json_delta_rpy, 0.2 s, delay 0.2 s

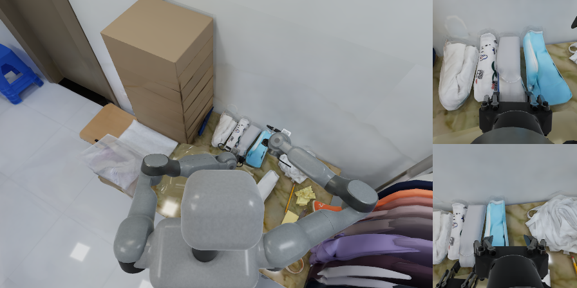R 563 -338 165, 44 -10 -89, -49 -86 -14, 77. L 589 -181 47, 60 -32 -73, -53 -85 -6, 55. Camera -103 -16 1359, 50 -2 -87, 0 -100 2

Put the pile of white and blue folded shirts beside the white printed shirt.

{"left": {"position": {"x": -0.1, "y": -0.7, "z": 1.4}, "rotation": {"roll": -0.1, "pitch": -0.1, "yaw": 0.1}, "grip": 0.74}}
